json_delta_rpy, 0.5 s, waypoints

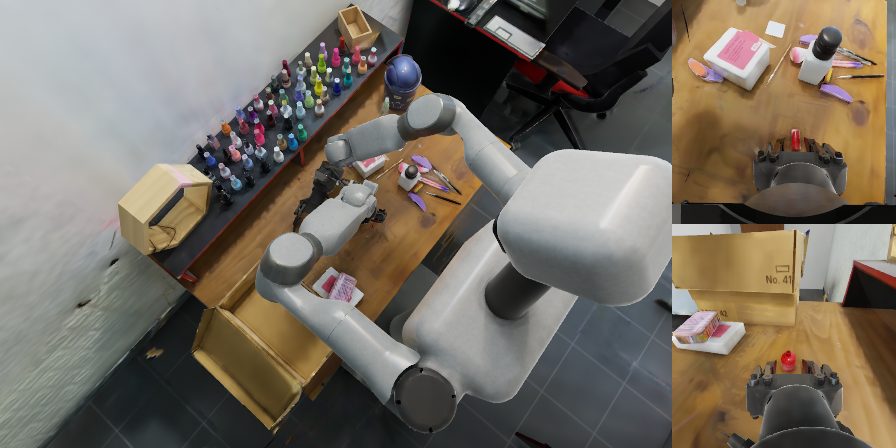R 484 39 26, -15 83 -54, 98 17 0, 51. L 334 -173 27, -8 -35 -93, -96 -22 16, 39. Camera 172 245 1330, 18 -22 -96, -77 -63 0

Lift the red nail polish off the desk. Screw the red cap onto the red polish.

{"right": {"position": {"x": -3.3, "y": 9.6, "z": -9.8}, "rotation": {"roll": 0.1, "pitch": -0.1, "yaw": -0.1}, "grip": 0.15}, "left": {"position": {"x": -1.9, "y": -6.5, "z": -10.8}, "rotation": {"roll": -0.4, "pitch": -0.2, "yaw": 0.1}, "grip": 0.04}}
